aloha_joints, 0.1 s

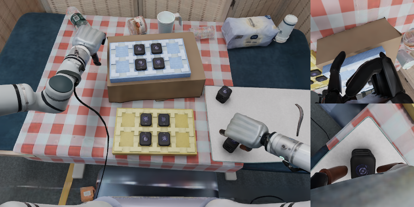R joints 10 -66 15 -107 -108 30 -51, 262 -263 55, 0 -1 -100, 68 73 -1, 47, tips -5 88 130, -13 126 157, -17 76 90, -33 82 79, -47 83 64. L joints -46 -91 -36 -83 27 50 77, 555 203 141, 21 -41 -89, 96 -9 27, 74, tips 30 82 134, 44 144 144, 33 86 79, 49 84 69, 60 88 52. Camera 13 15 723, 50 -2 -87, 0 -100 2
[-0.798, -1.580, -0.634, -1.450, 0.475, 0.870, 1.350, 0.76, 0.030, 0.082, 0.134, 0.044, 0.144, 0.144, 0.033, 0.086, 0.079, 0.049, 0.084, 0.069, 0.060, 0.088, 0.052, 0.174, -1.155, 0.254, -1.868, -1.884, 0.532, -0.895, 0.46, -0.005, 0.088, 0.130, -0.013, 0.126, 0.157, -0.017, 0.076, 0.090, -0.033, 0.082, 0.079, -0.047, 0.083, 0.064]

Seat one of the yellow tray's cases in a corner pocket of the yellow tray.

[-0.798, -1.580, -0.634, -1.450, 0.475, 0.870, 1.350, 0.75, 0.030, 0.082, 0.134, 0.044, 0.145, 0.144, 0.033, 0.086, 0.079, 0.049, 0.084, 0.069, 0.060, 0.088, 0.052, 0.173, -1.177, 0.245, -1.846, -1.899, 0.549, -0.891, 0.20, -0.005, 0.090, 0.127, -0.014, 0.123, 0.156, -0.017, 0.076, 0.090, -0.033, 0.082, 0.079, -0.047, 0.083, 0.064]
